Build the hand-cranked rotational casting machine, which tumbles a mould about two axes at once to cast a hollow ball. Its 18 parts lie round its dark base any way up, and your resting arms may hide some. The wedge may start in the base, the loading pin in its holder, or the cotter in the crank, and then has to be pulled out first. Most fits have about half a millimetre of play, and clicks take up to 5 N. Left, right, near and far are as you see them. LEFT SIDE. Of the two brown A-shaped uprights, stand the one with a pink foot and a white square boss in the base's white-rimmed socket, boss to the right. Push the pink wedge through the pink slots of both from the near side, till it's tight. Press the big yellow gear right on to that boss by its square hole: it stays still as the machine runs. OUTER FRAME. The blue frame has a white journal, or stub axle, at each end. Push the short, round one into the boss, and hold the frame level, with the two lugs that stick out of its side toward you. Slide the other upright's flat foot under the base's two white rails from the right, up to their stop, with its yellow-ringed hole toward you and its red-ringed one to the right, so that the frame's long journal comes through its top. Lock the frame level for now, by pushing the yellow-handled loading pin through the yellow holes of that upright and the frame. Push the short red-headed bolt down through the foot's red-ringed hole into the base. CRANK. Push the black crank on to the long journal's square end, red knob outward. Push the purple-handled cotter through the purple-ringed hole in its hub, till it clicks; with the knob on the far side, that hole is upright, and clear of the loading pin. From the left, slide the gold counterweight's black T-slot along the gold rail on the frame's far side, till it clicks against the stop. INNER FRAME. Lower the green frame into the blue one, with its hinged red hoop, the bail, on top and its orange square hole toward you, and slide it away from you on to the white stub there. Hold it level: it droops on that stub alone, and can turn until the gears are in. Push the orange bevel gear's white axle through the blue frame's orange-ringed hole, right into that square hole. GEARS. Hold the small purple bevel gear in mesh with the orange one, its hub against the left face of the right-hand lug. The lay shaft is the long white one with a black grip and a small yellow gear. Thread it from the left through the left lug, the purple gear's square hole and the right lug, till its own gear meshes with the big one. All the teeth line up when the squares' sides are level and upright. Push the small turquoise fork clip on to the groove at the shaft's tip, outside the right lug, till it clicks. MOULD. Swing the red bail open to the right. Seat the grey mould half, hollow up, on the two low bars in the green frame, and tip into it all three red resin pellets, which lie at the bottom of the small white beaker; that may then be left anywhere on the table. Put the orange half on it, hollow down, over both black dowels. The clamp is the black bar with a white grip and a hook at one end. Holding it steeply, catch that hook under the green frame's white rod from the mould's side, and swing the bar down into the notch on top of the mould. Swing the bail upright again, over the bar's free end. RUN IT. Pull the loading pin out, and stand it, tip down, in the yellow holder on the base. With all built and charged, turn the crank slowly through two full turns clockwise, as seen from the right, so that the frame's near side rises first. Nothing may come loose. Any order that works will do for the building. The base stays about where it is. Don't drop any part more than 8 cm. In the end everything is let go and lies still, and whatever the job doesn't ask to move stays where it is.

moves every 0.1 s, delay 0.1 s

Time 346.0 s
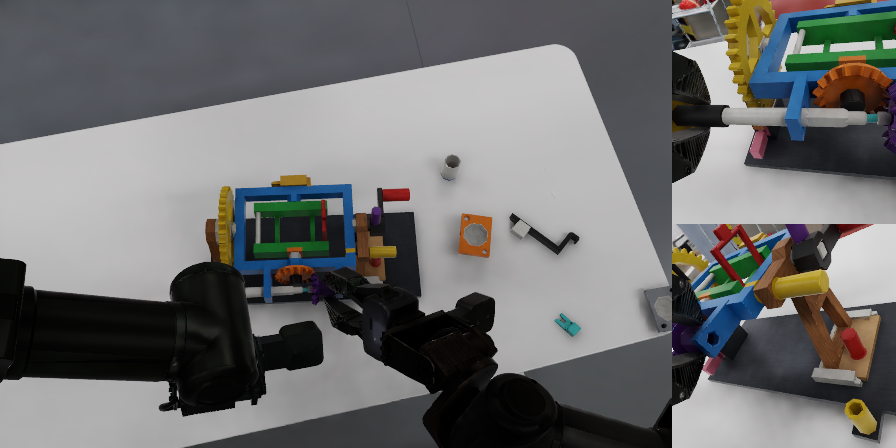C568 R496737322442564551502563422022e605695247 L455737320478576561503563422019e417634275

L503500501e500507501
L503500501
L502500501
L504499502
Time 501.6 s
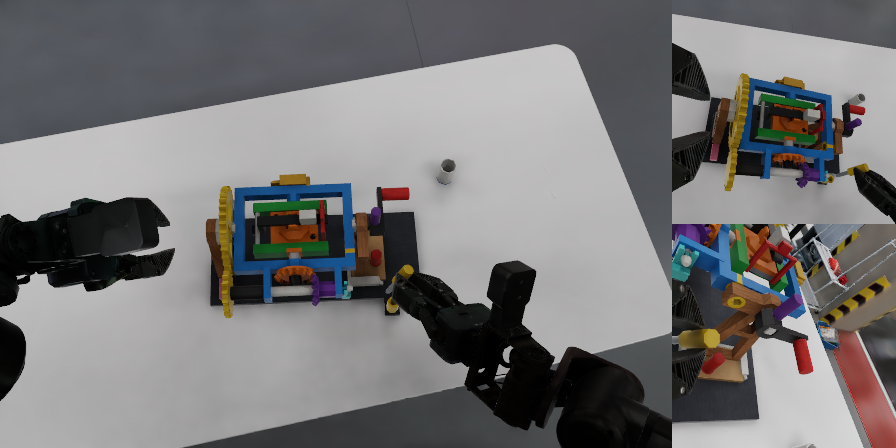C568 R525740327453554570587542527016e622677233 L450697327540584536518531407029e377655239

R496501495510490486490
R496501495510490487490
R496502495510491486490
R496505495510491486490
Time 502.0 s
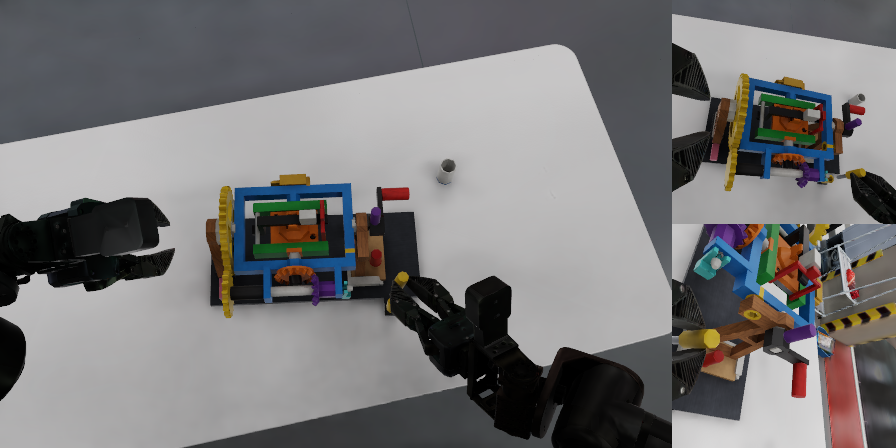C568 R524741325454552572588518544016e622676234 L450697327540584536518531407029e377655239

R496506497510491487490
R497508498505495493490
R498508499
R500507500
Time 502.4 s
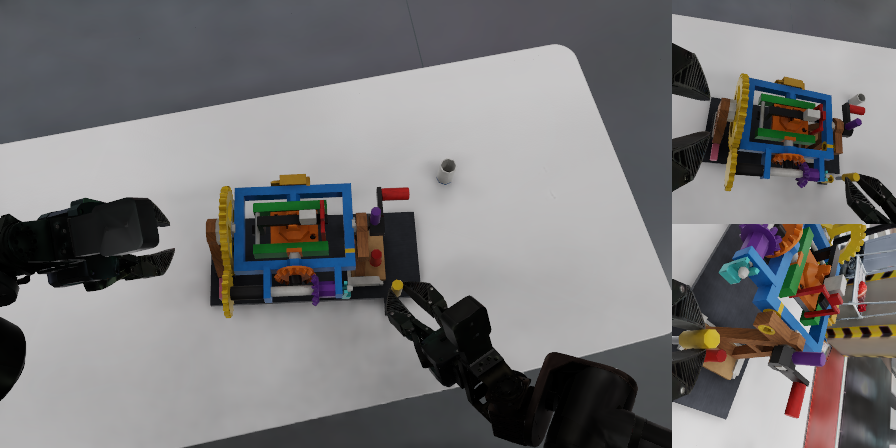C568 R523744324455551573585500553016e621678235 L450697327540584536518531407029e377655239

R500507501
R499507501
R499507500
R499503501
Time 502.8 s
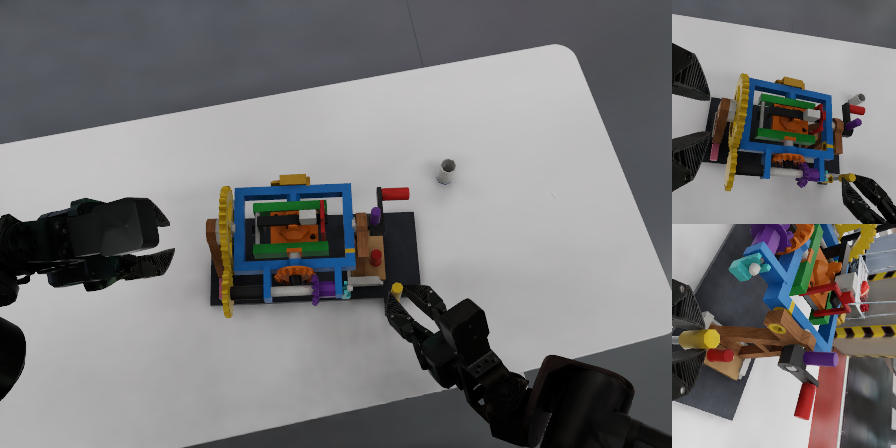C568 R523747324455551573585500553016e620679234 L450697327540584536518531407029e377655239

R499501501
hold
hold
R499498501
R499498501
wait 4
R500503500
R501506500500499500490
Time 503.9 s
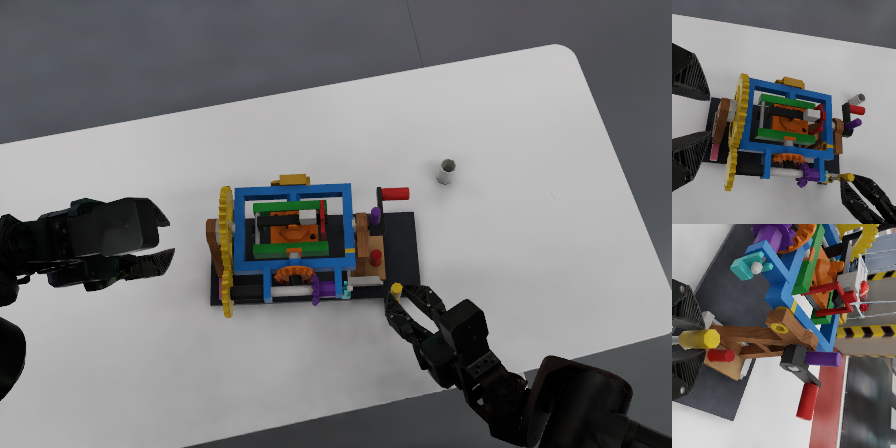C568 R523748324454551573585500553016e620680234 L450697327540584536518531407029e377655239

R502506500
R502504500
R501503500
R500504500
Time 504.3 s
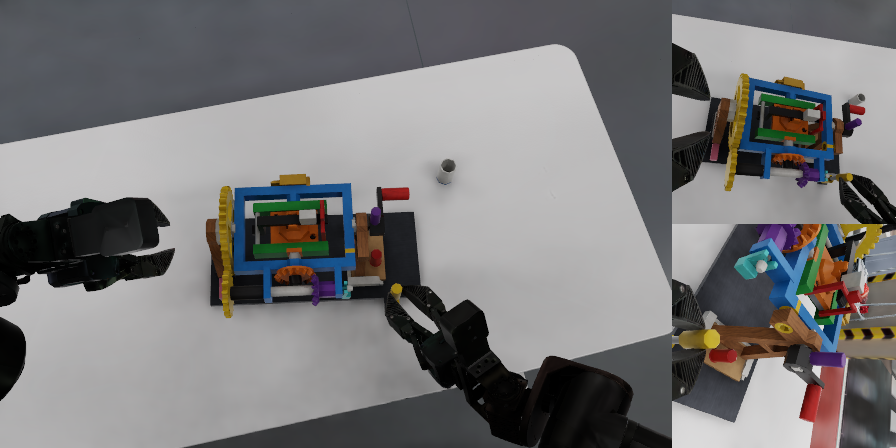C568 R523749324454551573584500554016e620681234 L450697327540584536518531407029e377655239

R500504500
R501503500
R501503500
R501506500
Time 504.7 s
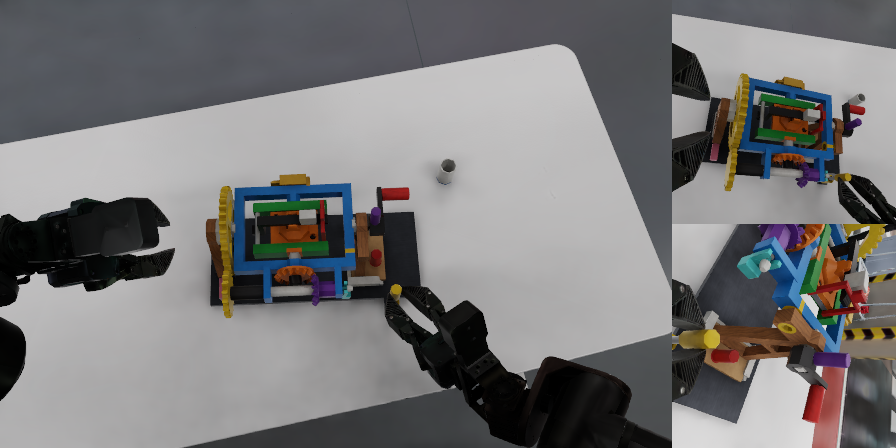C568 R523750324454551573584500554016e619682233 L450697327540584536518531407029e377655239

R500508499
R500507499
R500500500
R500500500
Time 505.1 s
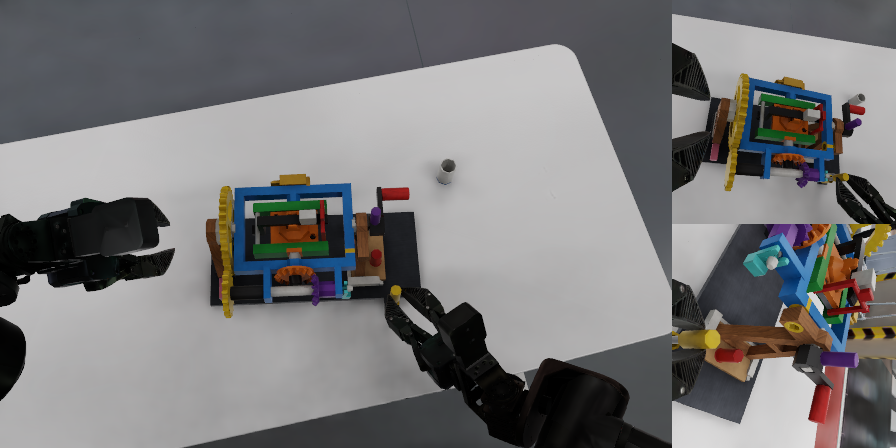C568 R523752324454551573585500553016e619683233 L450697327540584536518531407029e377655239

hold
hold
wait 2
R501501499501500501490
hold
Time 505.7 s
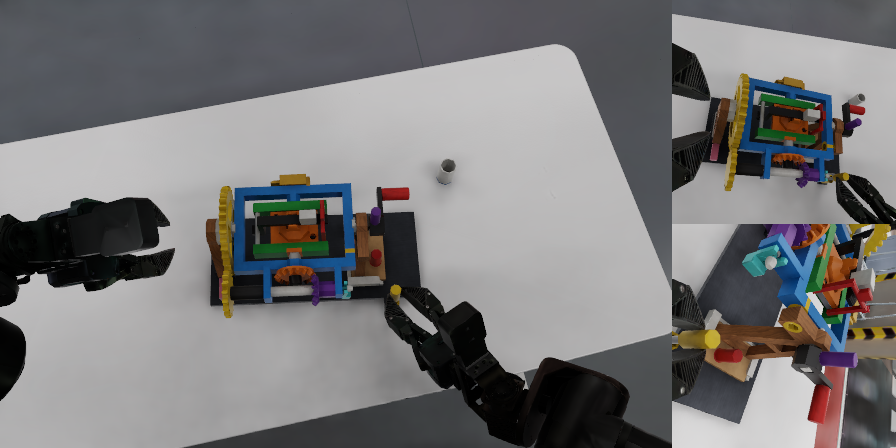C568 R523752325454551573584500554016e619683233 L450697327540584536518531407029e377655239

R501505499
R500507500
R500506500
R500505500
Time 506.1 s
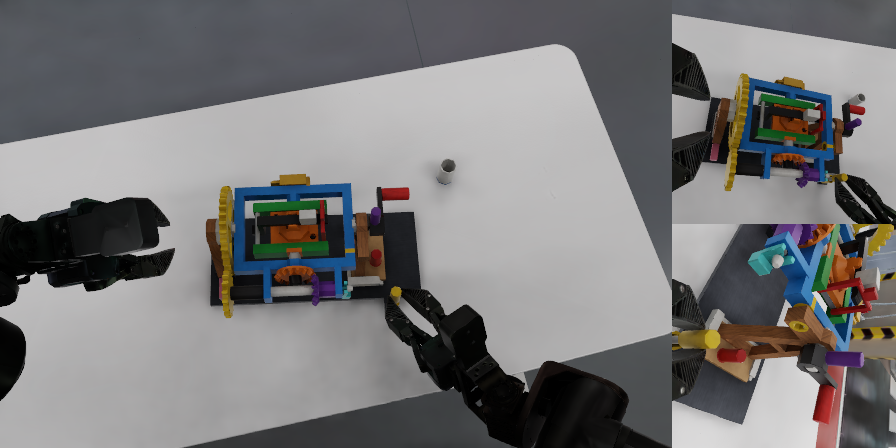C568 R523754324454550573585501553016e618684232 L450697327540584536518531407029e377655239

R500506500
R500505500
R500506500
R500507500
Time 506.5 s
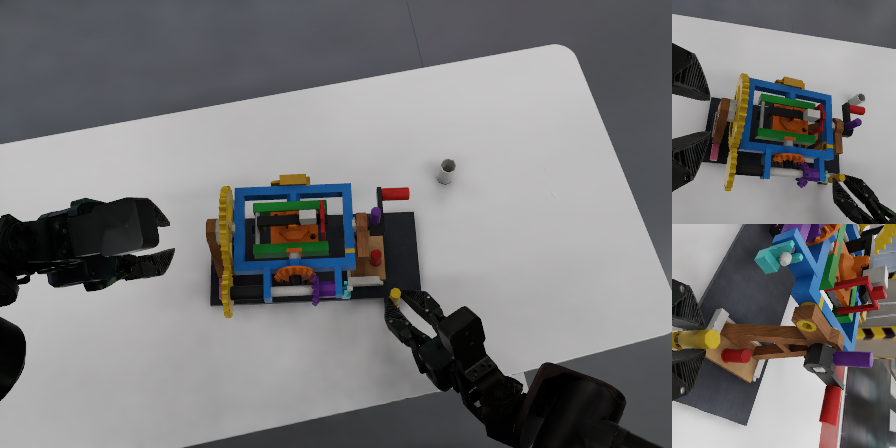C568 R523756324454550573585501553016e617685232 L450697327540584536518531407029e377655239

R500505500
R500504500
R500504500
R500502500
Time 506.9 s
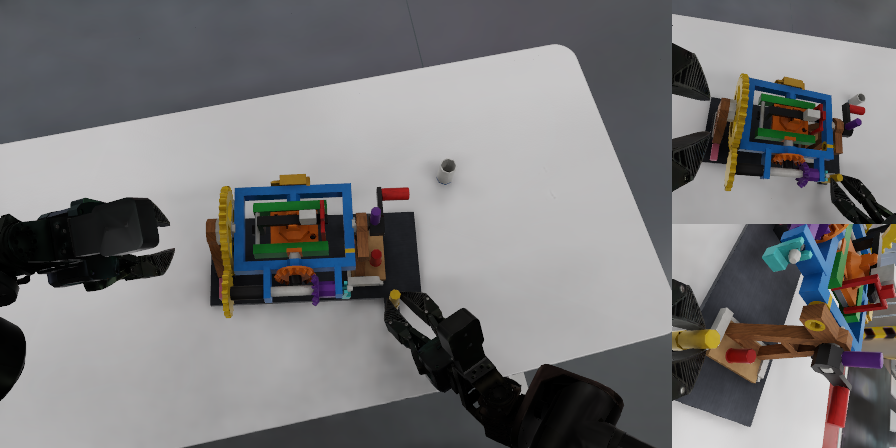C568 R523758324454550573585500553016e617686231 L450697327540584536518531407029e377655239

R500500500
hold
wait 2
R500500500500500500520
R500500500500500500520
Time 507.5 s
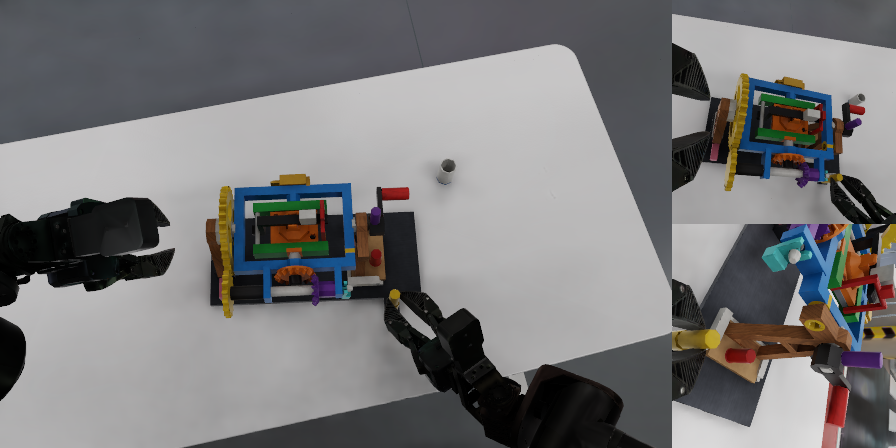C568 R523758325454550573585500553016e617686231 L450697327540584536518531407029e377655239

R503497496500500500516
R505494491500500500507
R508492492502496498500
R509491494504492497500
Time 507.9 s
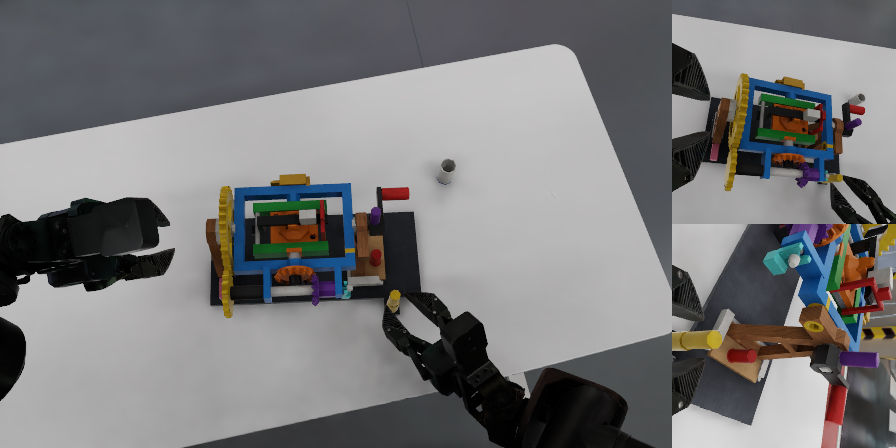C568 R524756323453550573584500554033e618683232 L450697327540584536518531407029e377655239

R513486501506487495500
R514484504507484494500
R517481514508484493500
R517482518508484493500
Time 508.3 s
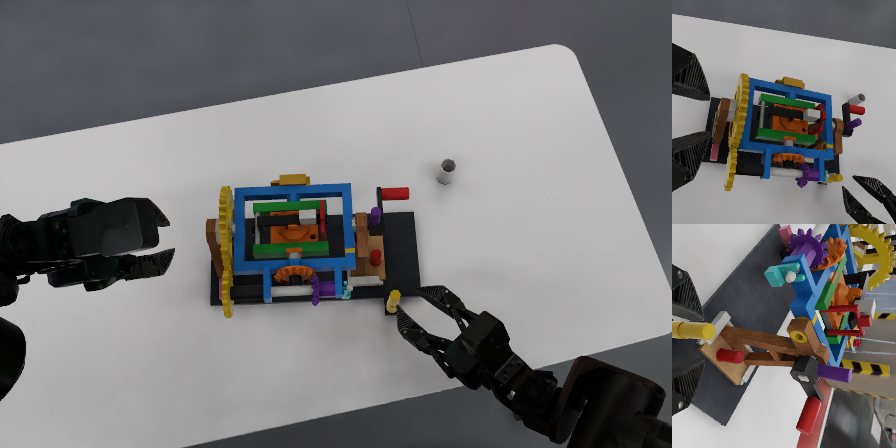C568 R528750323442547566571491570033e623673235 L450697327540584536518531407029e377655239

R516478527509484493500
R515479530508484493500
R513478534509485493500
R512479536509486493500
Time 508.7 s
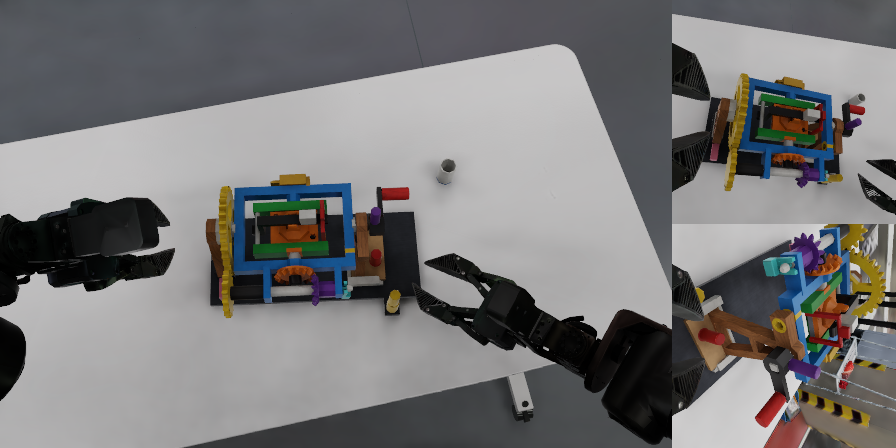C568 R533743331431547555550477583033e625666240 L450697327540584536518531407029e377655239

R508485525506492497500
R506485526506491497500
R503487526506486495500
R504486526506492497500
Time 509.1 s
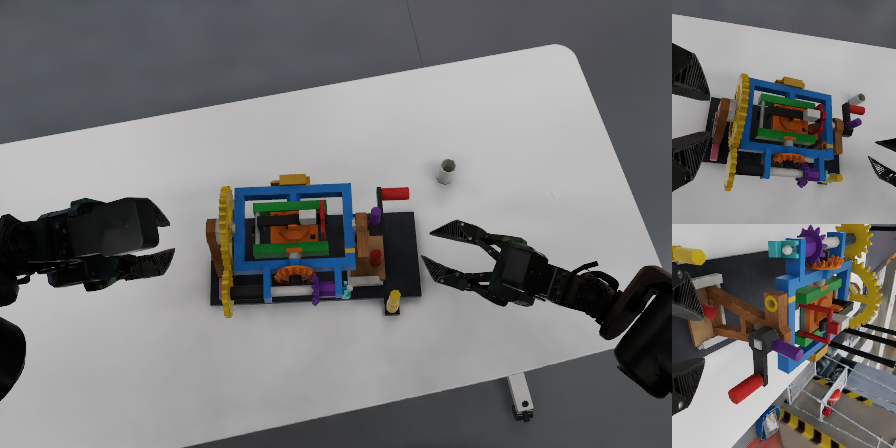C568 R535738341425548545532467589033e623670243 L450697327540584536518531407029e377655239

R501488523506493497500
R499493519505490496500
R499490522505491497500
R500494514504495499500
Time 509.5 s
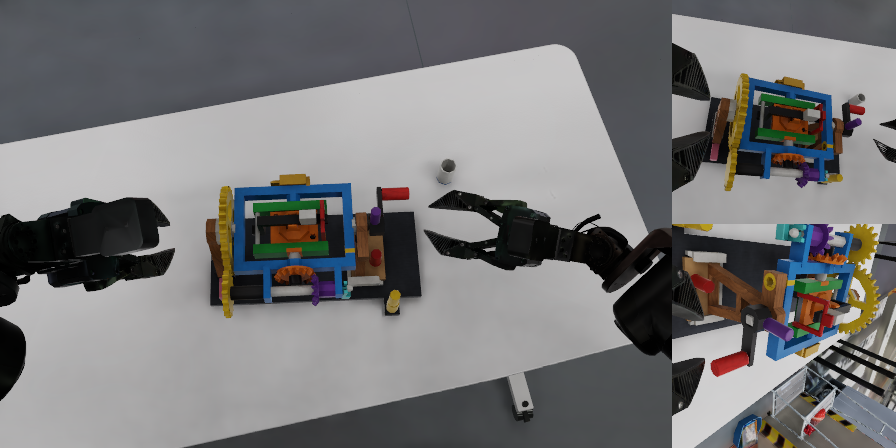C568 R535734349421549538518459590033e618676248 L450697327540584536518531407029e377655239

R498496511504495499500
R497500509503493497500
R497496511503494497500
R498496510503495498500
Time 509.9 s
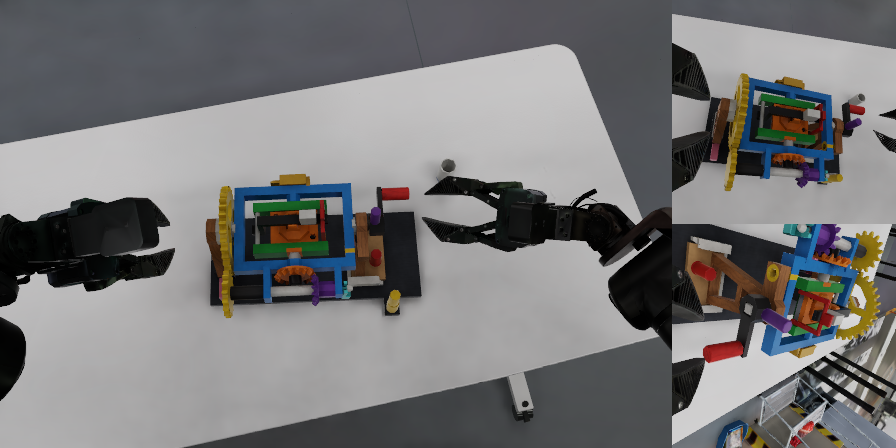C568 R533733353420549533509455589033e614680253 L450697327540584536518531407029e377655239

R498498508503495498500
R498499506502497499500
R497499505502496499500
R496501504502494498500
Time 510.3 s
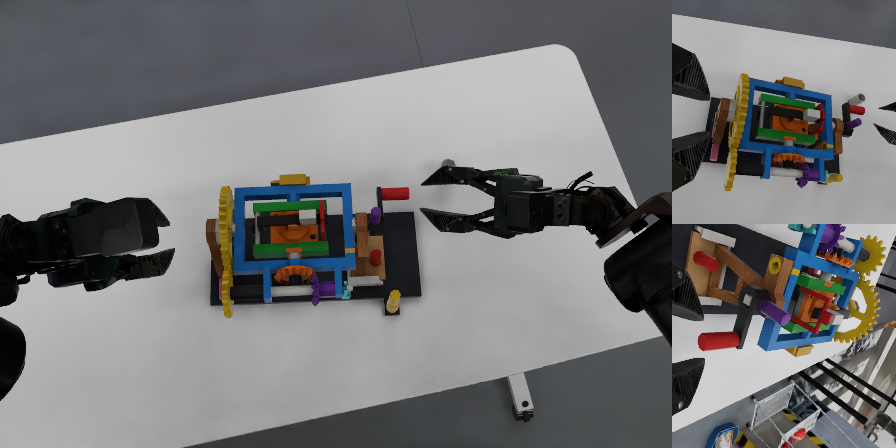C568 R532732356419550529502452588033e611682257 L450697327540584536518531407029e377655239

R497500505502496499500
R499499503
hold
hold
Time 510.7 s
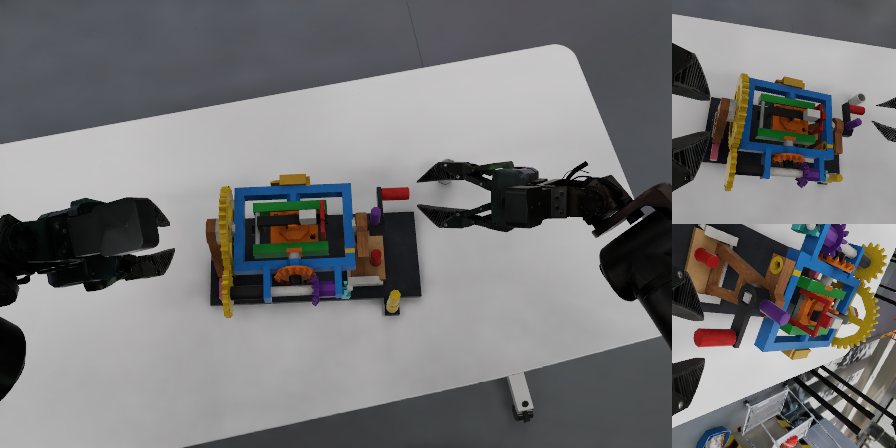C568 R531732357418550527498450587033e608683260 L450697327540584536518531407029e377655239

hold
R496505501
R491509503500500498500
R492506502
R492503502
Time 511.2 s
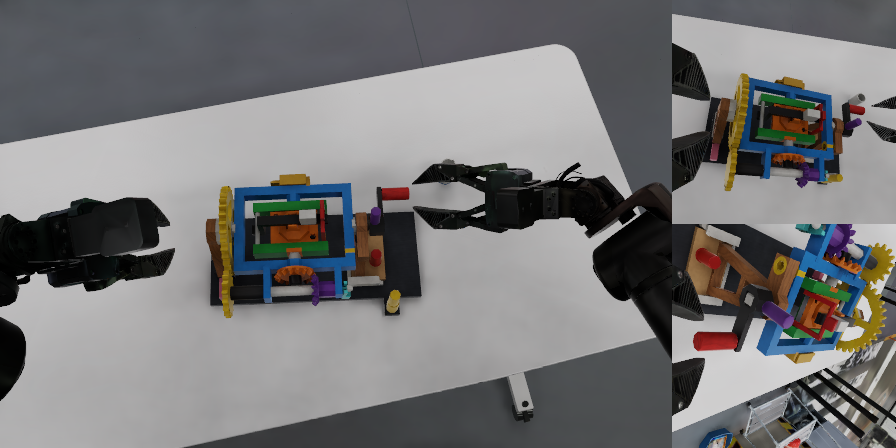C568 R529734357419552527497450587033e607684260 L450697327540584536518531407029e377655239

R492504504
R493504503
R495503503
R496503503
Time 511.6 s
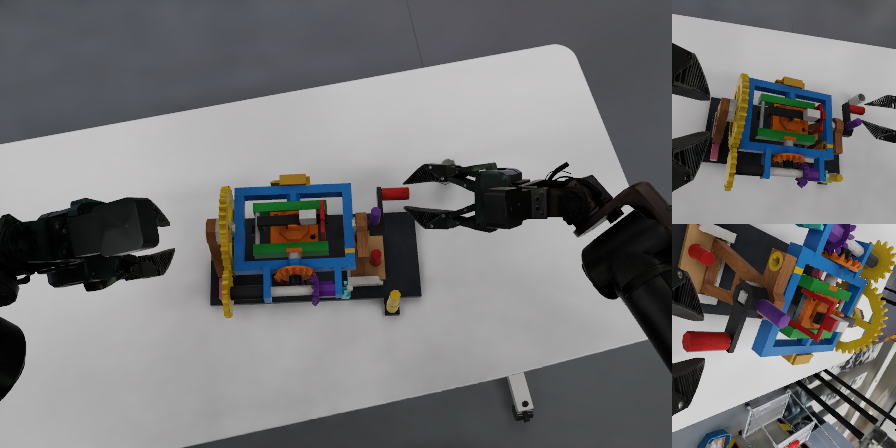C568 R527736358419552526497450587033e605685262 L450697327540584536518531407029e377655239

R494504503
R496503503
R496503502
R497503502
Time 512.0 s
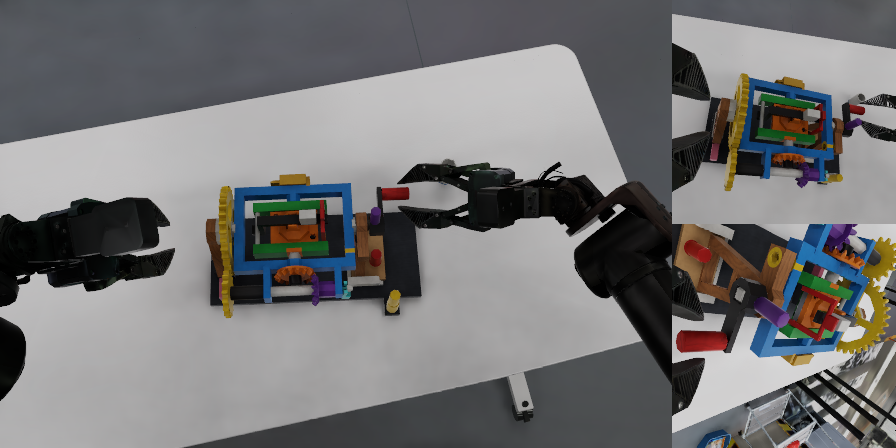C568 R525737359419552527497450587033e604686262 L450697327540584536518531407029e377655239

R498502501
hold
R500500502500500500475
R500500502500500500475
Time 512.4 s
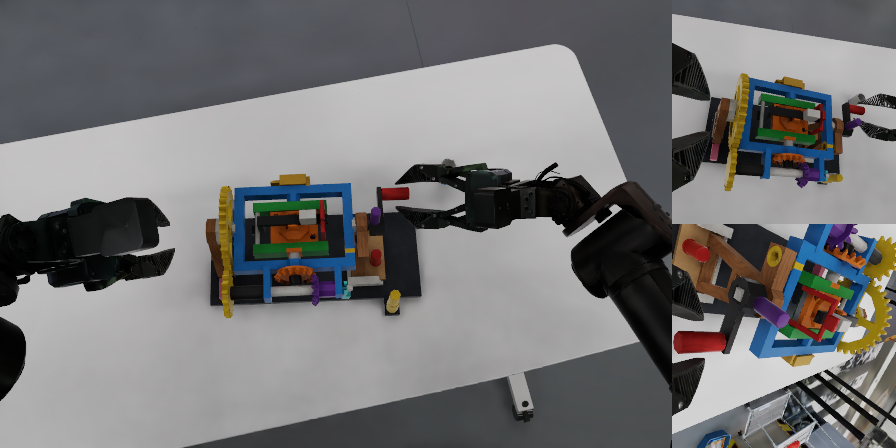C568 R524737359419552527497450587031e603687263 L450697327540584536518531407029e377655239

R500500500501500500480
R500500499500500500490
R500500499500500500490
R500500500500500500490
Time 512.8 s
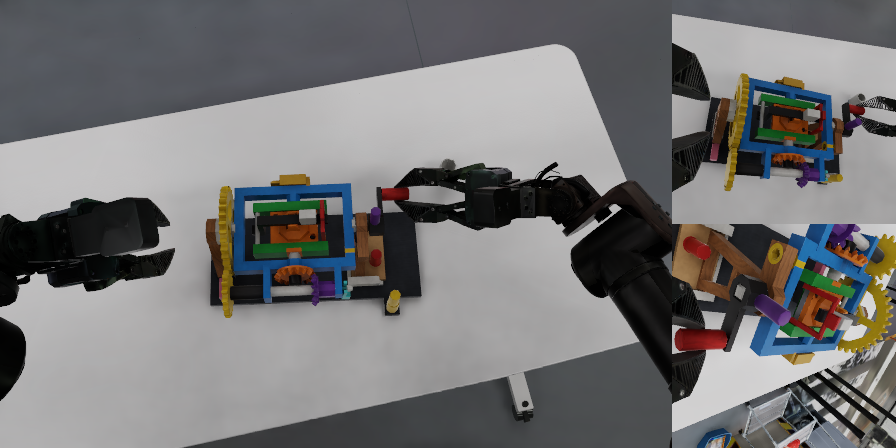C568 R524737359419552527497450586019e603687263 L450697327540584536518531407029e377655239

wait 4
R499500500
R498500501500500501490
R498504500
R498507499
R498506499
R499508498
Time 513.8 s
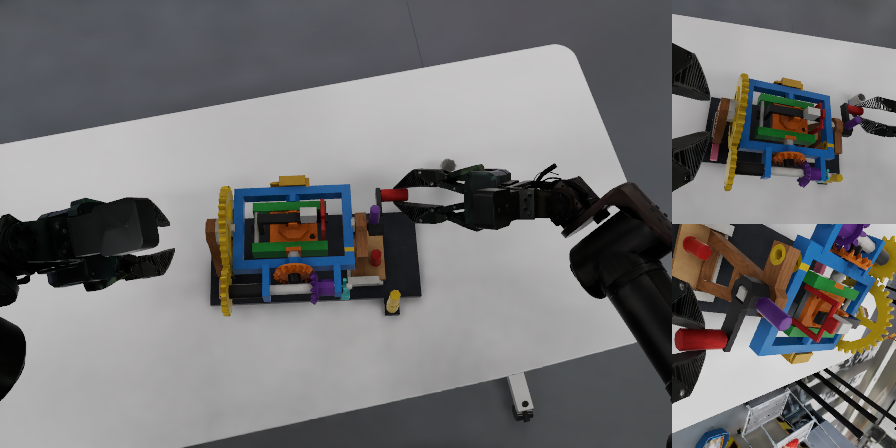C568 R524739359418551527497450586019e602687263 L450697327540584536518531407029e377655239

R499509498
R499508498
R499508497
R499508496
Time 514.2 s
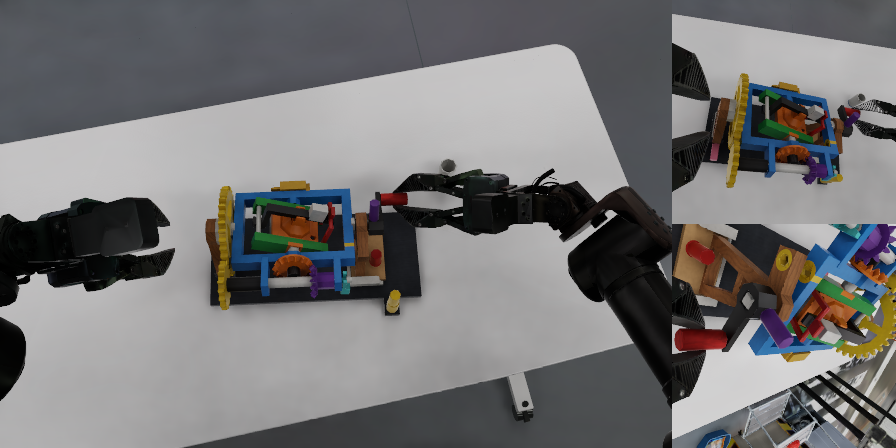C568 R524741359418551527497450586019e602688263 L450697327540584536518531407029e377655239

R499507496
R499508495
R499509494
R499507495
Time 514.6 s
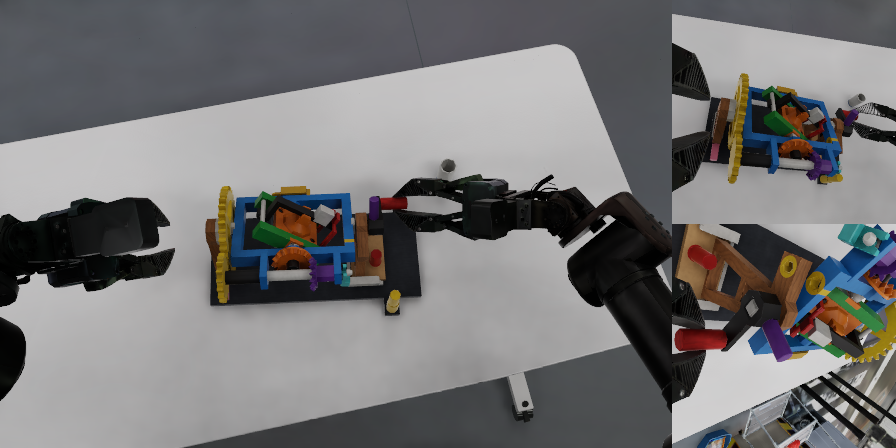C568 R524743358418551527498449586019e602689262 L450697327540584536518531407029e377655239

R499507494
R499507493
R499505494
R499505493
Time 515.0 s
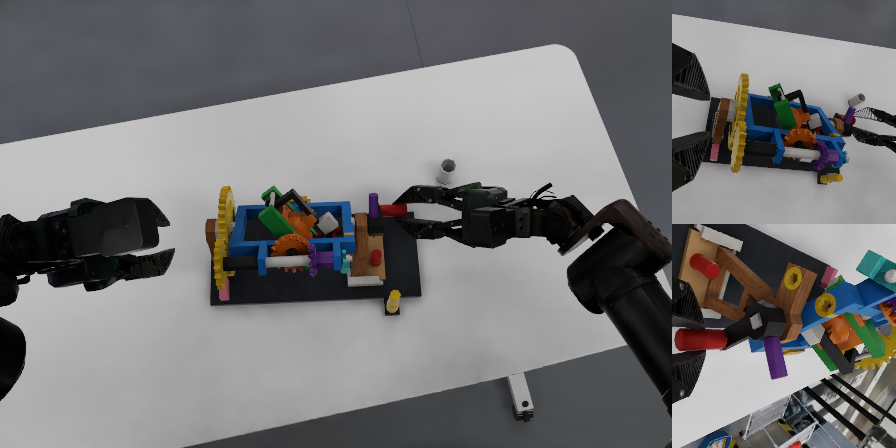C568 R524746356418551527498450586019e602689261 L450697327540584536518531407029e377655239

R499505493
R499504494
R499504493
R499504492
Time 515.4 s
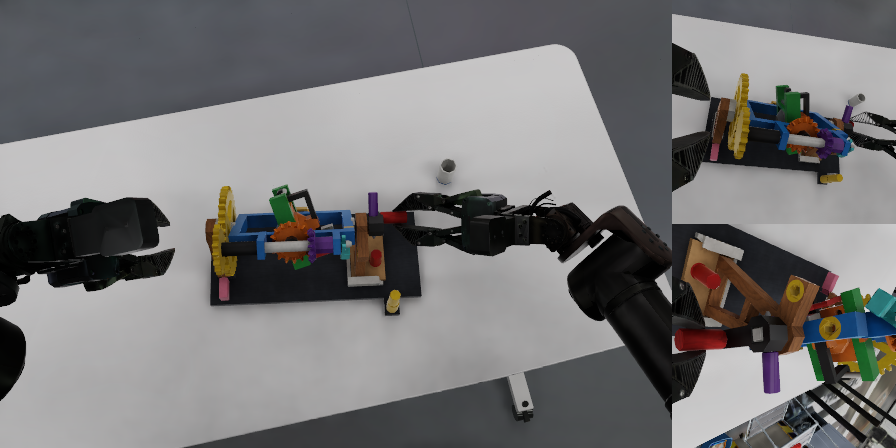C568 R524747354418551527498450587019e603689260 L450697327540584536518531407029e377655239

R499504493
R499503492
R499502491
R499502493
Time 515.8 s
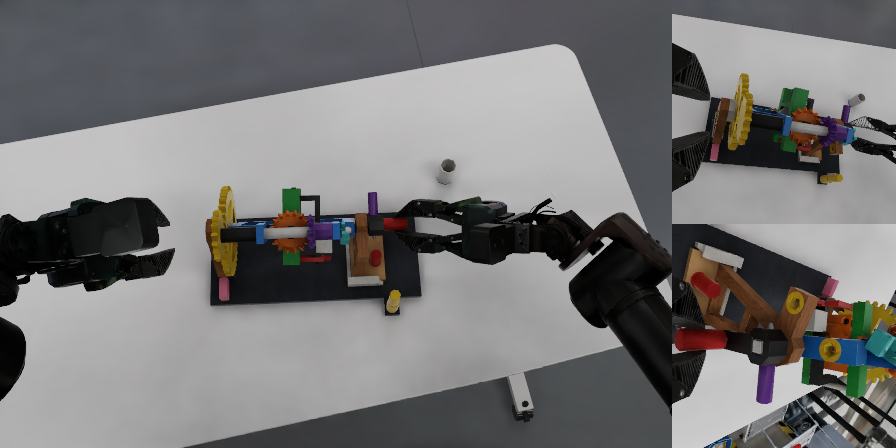C568 R524749351418551527498450586019e604689258 L450697327540584536518531407029e377655239

R499502493
R499501491
R499501493
R499500492
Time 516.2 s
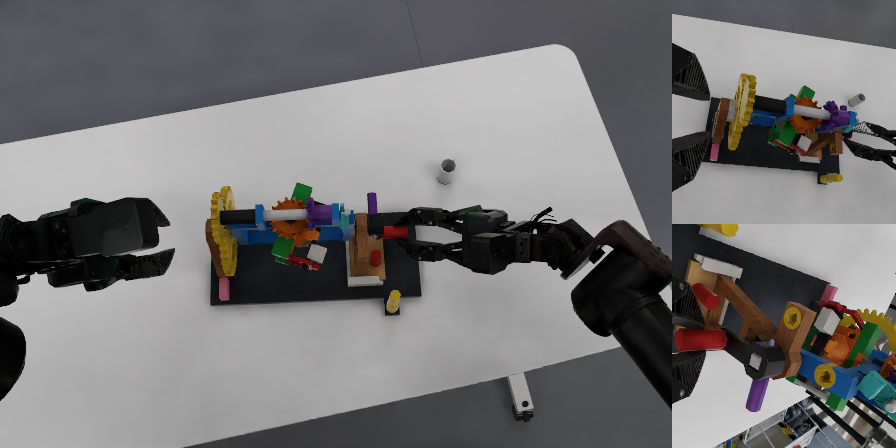C568 R524749348418551527497450586019e606689256 L450697327540584536518531407029e377655239

R499499491
R499499493
R499499493
R499498492
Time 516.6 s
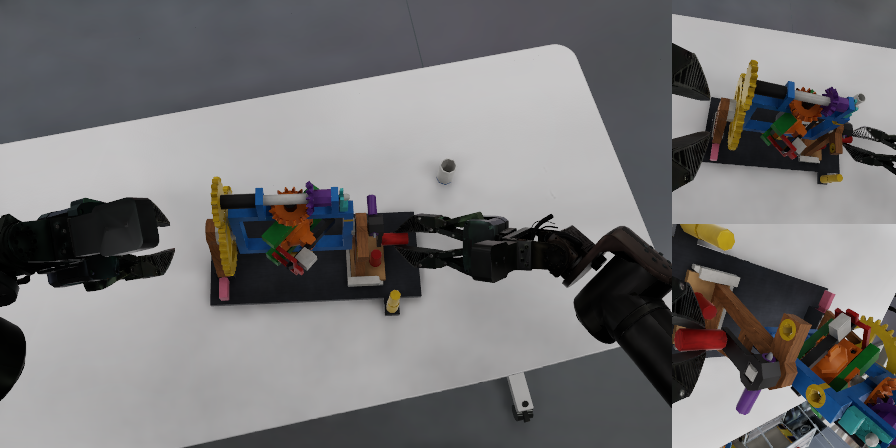C568 R524749345418551527497450586019e608688254 L450697327540584536518531407029e377655239

R499498493
R499497493
R499497492
R499497493
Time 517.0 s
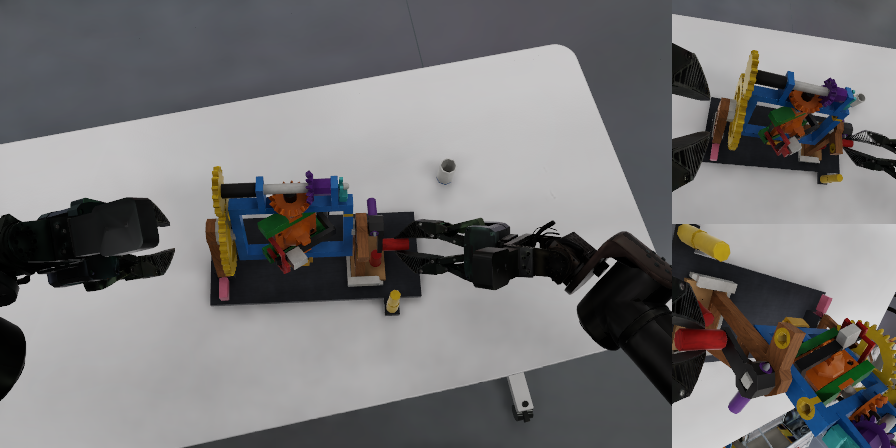C568 R524749343418551527497450586019e610686253 L450697327540584536518531407029e377655239

R499496494
R499495492
R499496494
R499495495
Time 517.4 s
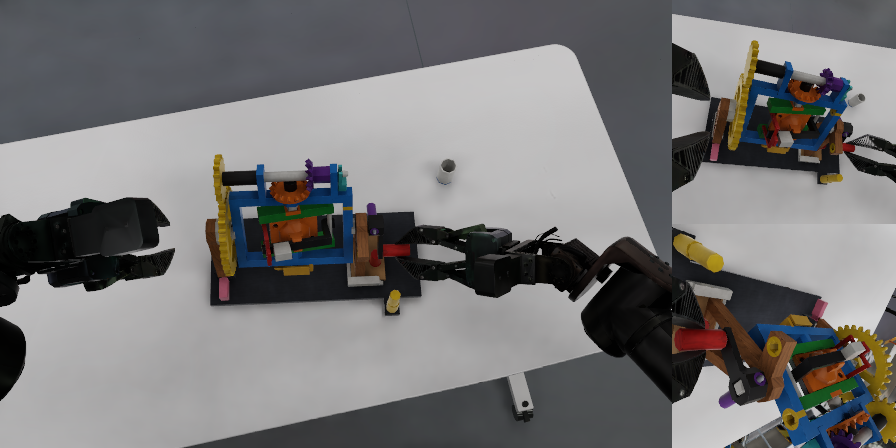C568 R524747340418551527497450586019e612684251 L450697327540584536518531407029e377655239

R499494494
R499495495
R499495495
R499493494
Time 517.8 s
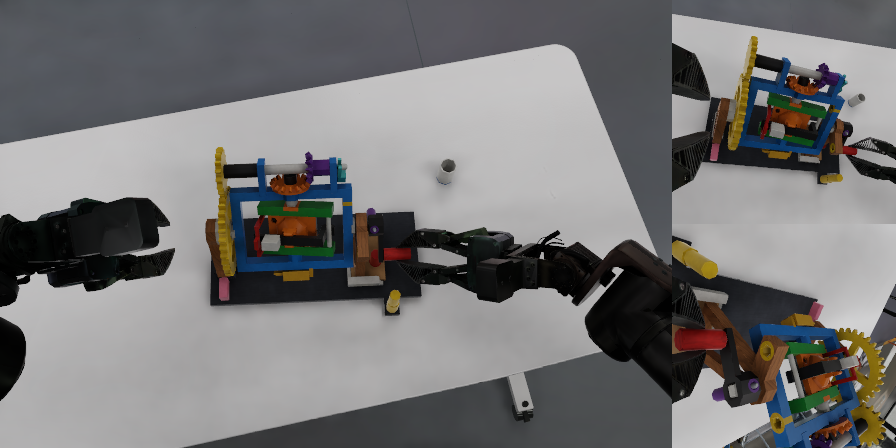C568 R524746338418551527497450587019e614683250 L450697327540584536518531407029e377655239

R499494496
R499494496
R499492495
R499493497
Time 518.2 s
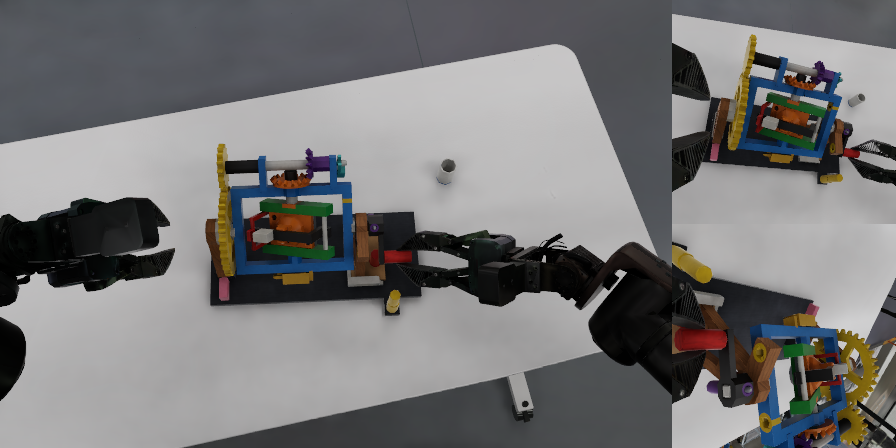C568 R524744336418551527497450587019e616681249 L450697327540584536518531407029e377655239

R499493497
R499492497
R499493498
R499493498
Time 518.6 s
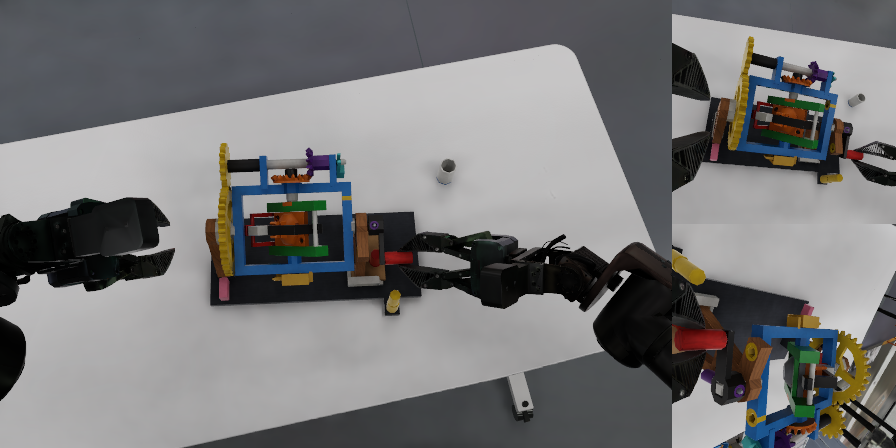C568 R524741335418551527497450587019e617678248 L450697327540584536518531407029e377655239

R499491498
R499492499
R499493500
R499491500
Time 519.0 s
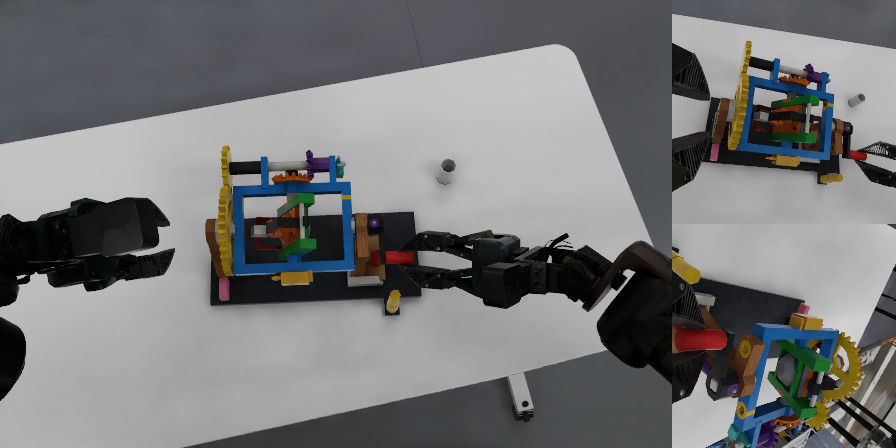C568 R524739334418551527497450587019e619676248 L450697327540584536518531407029e377655239

R499492500
R499492500
R499491501
R499492501
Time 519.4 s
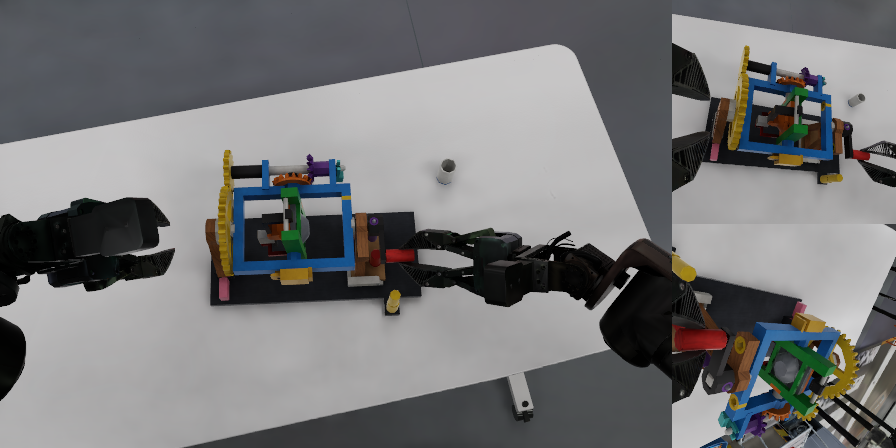C568 R524736334418551527497450587019e619674248 L450697327540584536518531407029e377655239

R499492502
R499490503
R499491503
R499491503
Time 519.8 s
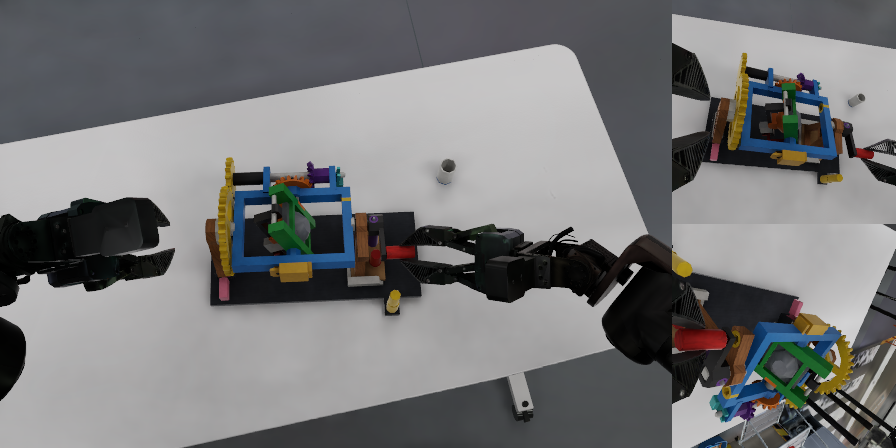C568 R524733335418551527497450587019e620673248 L450697327540584536518531407029e377655239

R499491504
R499492504
R499492505
R499491506
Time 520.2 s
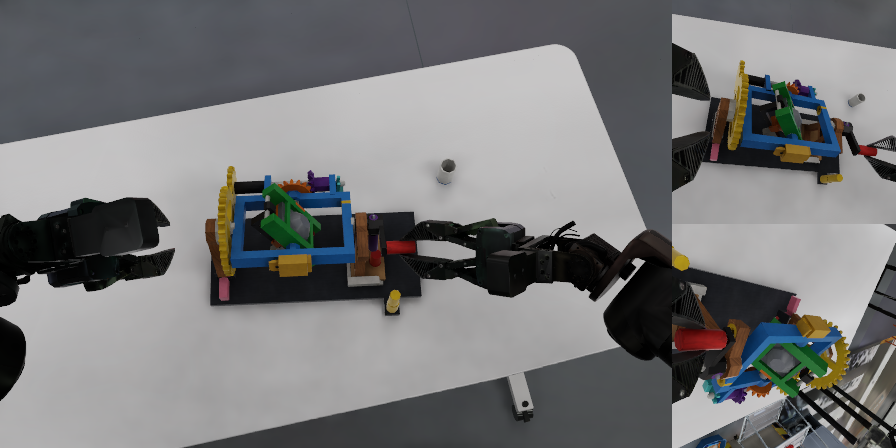C568 R524731336418551527497450587019e620672248 L450697327540584536518531407029e377655239

R499492505
R499492506
R499492507
R499492507
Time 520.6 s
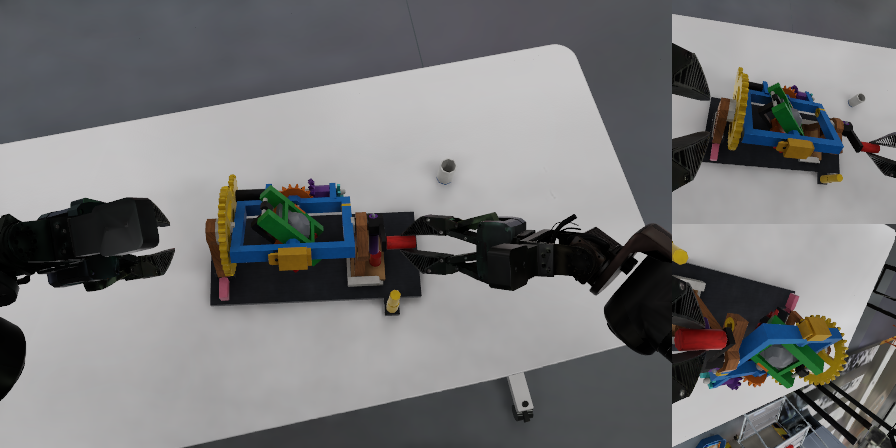C568 R524729337418552526497450587019e620672249 L450697327540584536518531407029e377655239

R499493507
R499493508
R499494507
R499494508
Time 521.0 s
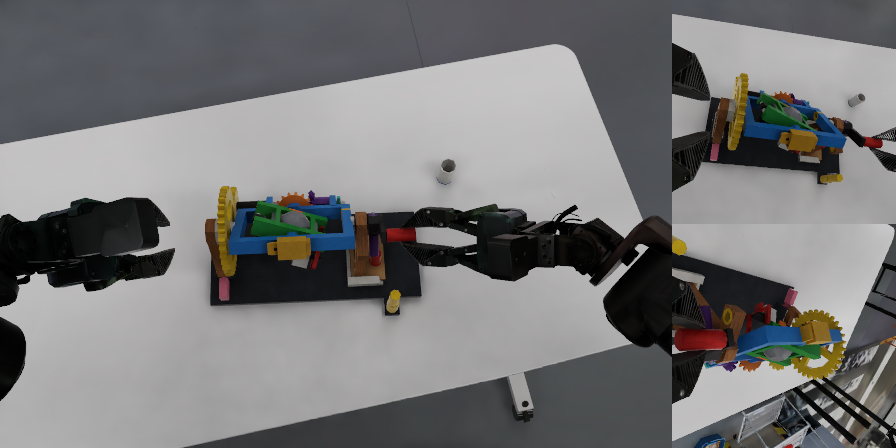C568 R524727339418551526497450587019e619673250 L450697327540584536518531407029e377655239

R499494509
R499495508
R500496509
R499497509
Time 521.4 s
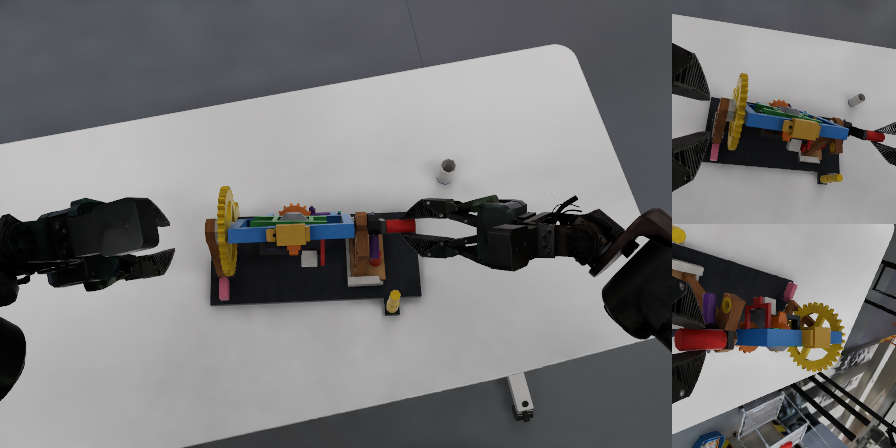C568 R524726342418551526497450587019e618674251 L450697327540584536518531407029e377655239

R499497508
R499498507
R499499507
R500499508
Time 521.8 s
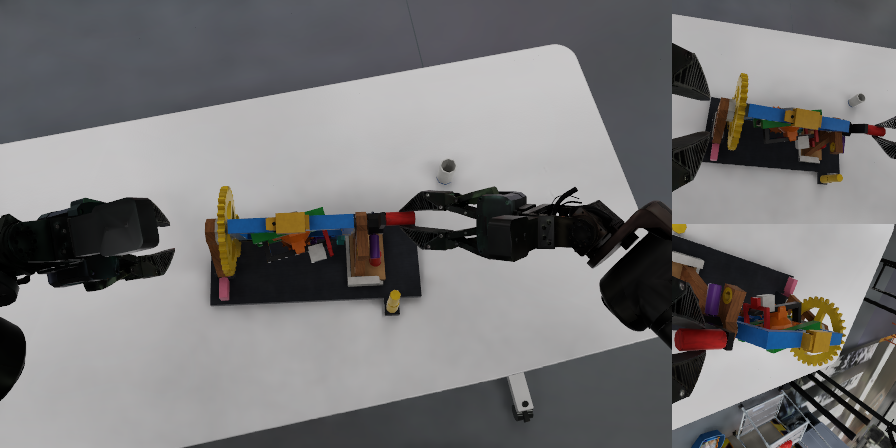C568 R524725344418551527497450587019e617675253 L450697327540584536518531407029e377655239

R500499508
R499500508
R499500508
R499500505
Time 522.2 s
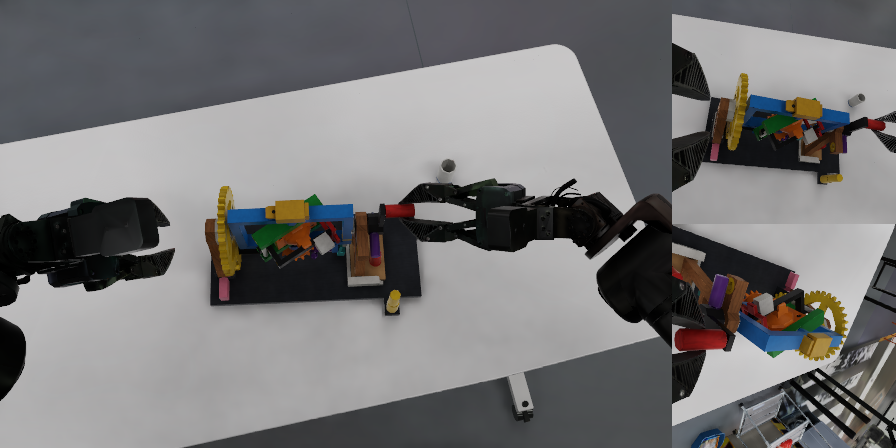C568 R524724347418551527497450586019e616677254 L450697327540584536518531407029e377655239

hold
hold
hold
hold
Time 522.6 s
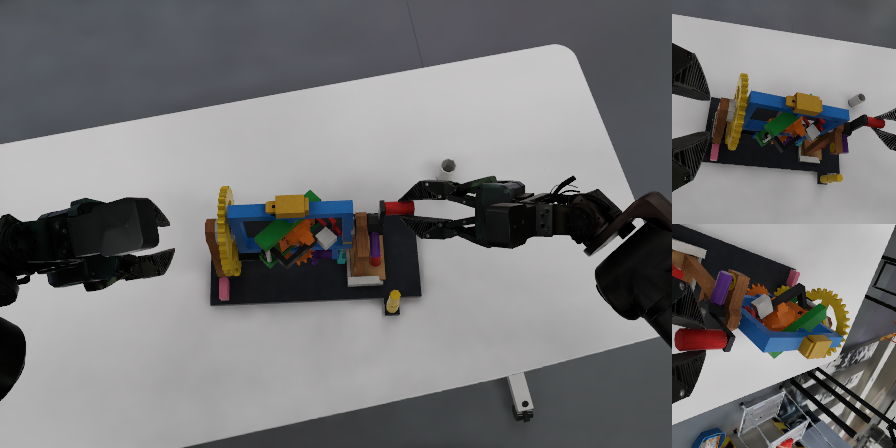C568 R524724348418551527497450587019e615677255 L450697327540584536518531407029e377655239

hold
hold
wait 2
R500501503
R501501506
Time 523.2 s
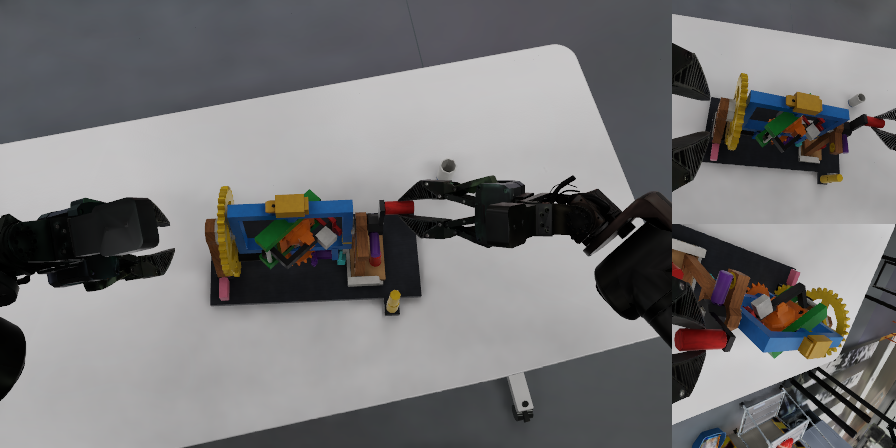C568 R524724348418551527497450587019e615677255 L450697327540584536518531407029e377655239

R501502508
R500503509
R500502506
R500503505
